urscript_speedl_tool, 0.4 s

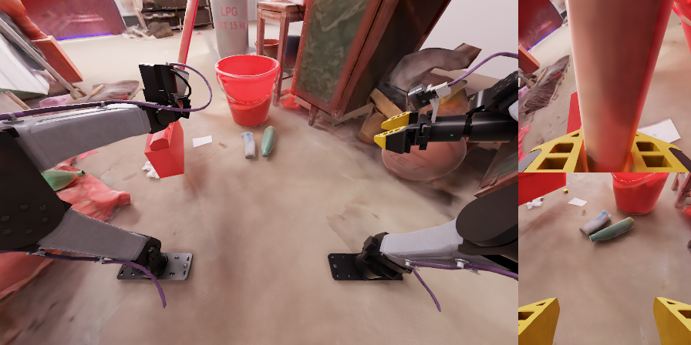R 335 254 350, -68 47 56, 64 1 77, 70. L -290 266 542, -33 27 91, 87 46 18, 23. Camera 549, 1 78 63, 100 -1 0

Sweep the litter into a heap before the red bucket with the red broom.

speedl(in_tool([0.000, 0.000, 0.000, 0.00, 0.00, 0.00]), a=5) # right
rq_move(63) # right
speedl(in_tool([-0.046, -0.103, 0.046, 0.06, -0.04, -0.01]), a=5) # left
rq_move(255) # left
